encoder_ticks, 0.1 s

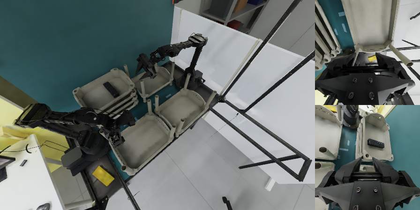R joints -3 -6 0 -19 52 -11, 75 0 344, 30 69 -66, 89 5 46, 36. L joints -45 -26 24 3 92 -39, -149 307 243, 4 -3 -100, -99 11 -4, 73. Camera -451 275 867, 43 -36 -83, -63 -77 0
2014,1981,2053,1828,2641,1923,36,1537,1752,2326,2078,3099,1603,73

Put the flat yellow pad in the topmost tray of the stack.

2014,1981,2053,1828,2641,1923,36,1425,1756,2359,2074,3073,1591,74
